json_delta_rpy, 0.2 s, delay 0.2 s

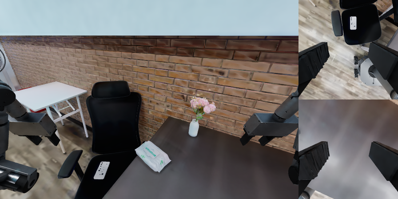R 507 -455 257, 30 -1 -96, -3 -100 0, 72. L 502 446 260, 28 1 -96, -3 -100 -2, 72. Base. Camera 77 1 669, 90 0 -44, 0 -100 0

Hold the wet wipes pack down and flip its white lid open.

{"right": {"grip": 0.99}, "base": {"forward": 9.4, "left": 3.7, "turn_left": 0.2}}
